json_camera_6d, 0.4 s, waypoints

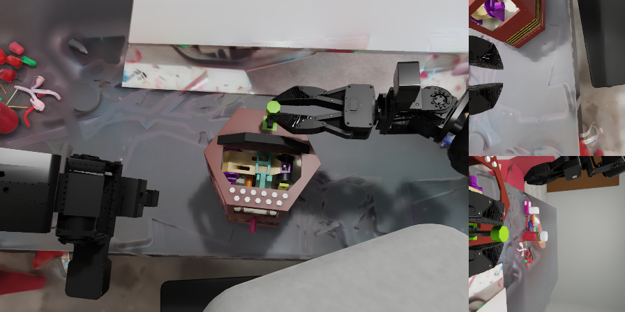R 75 -83 704, -98 -6 20, 12 -94 31, 24. L -165 72 703, 4 11 99, -99 -11 5, 18. Camera 914, 0 -31 -95
{"right": {"position": [0.075, -0.083, 0.704], "rotation": [-0.173, -0.328, -0.929, 0.123, -0.943, 0.310], "gripper": 0.024}, "left": {"position": [-0.165, 0.072, 0.703], "rotation": [-0.120, 0.987, -0.109, -0.992, -0.115, 0.049], "gripper": 0.018}}

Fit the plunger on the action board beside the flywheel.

{"right": {"position": [0.075, -0.083, 0.704], "rotation": [-0.171, -0.326, -0.930, 0.115, -0.944, 0.309], "gripper": 0.037}, "left": {"position": [-0.165, 0.072, 0.703], "rotation": [-0.119, 0.987, -0.109, -0.992, -0.114, 0.049], "gripper": 0.018}}
